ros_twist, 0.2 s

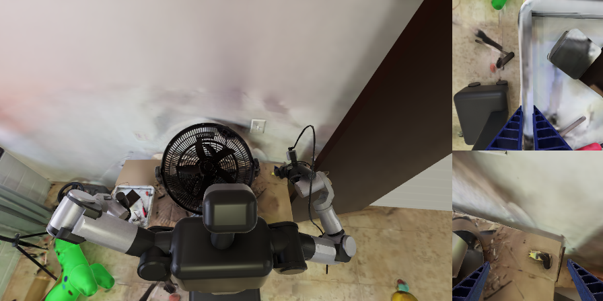R 424 -329 258, 73 17 -66, 22 -98 -1, 92. L 175 467 123, 0 16 -99, 100 -4 -1, 13. Camera -152 6 1390, 51 -3 -86, -4 -100 2

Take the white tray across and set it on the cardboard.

right_twist: {linear: {x: -0.073, y: 0.004, z: 0.136}, angular: {x: -0.08, y: 0.41, z: -0.10}}
right_gripper: {position: 0.083}
left_twist: {linear: {x: -0.048, y: 0.014, z: 0.280}, angular: {x: 0.05, y: -0.01, z: -0.12}}
left_gripper: {position: 0.000}
